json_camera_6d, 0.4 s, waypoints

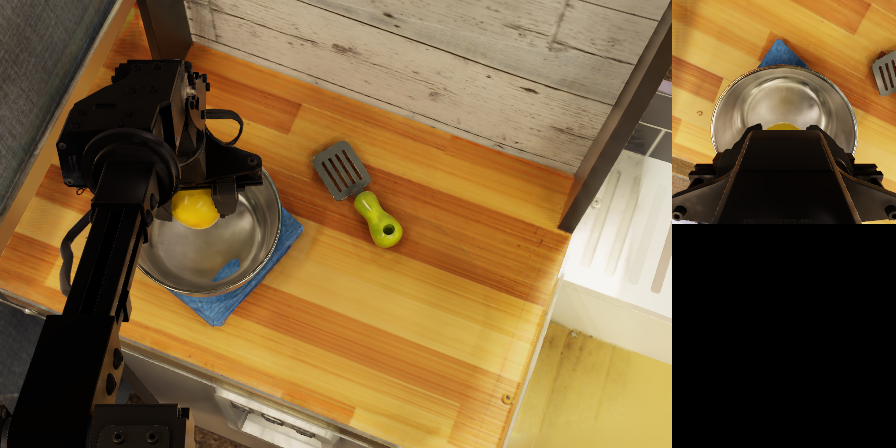R -99 -19 744, 1 33 94, 100 -7 1, 31. Camera 768, 0 -34 -94
{"arm": {"position": [-0.099, -0.019, 0.744], "rotation": [-0.067, -0.941, 0.331, 0.998, -0.066, 0.013], "gripper": 0.031}}

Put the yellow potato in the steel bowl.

{"arm": {"position": [-0.097, -0.011, 0.762], "rotation": [-0.049, -0.942, 0.332, 0.999, -0.047, 0.016], "gripper": 0.000}}
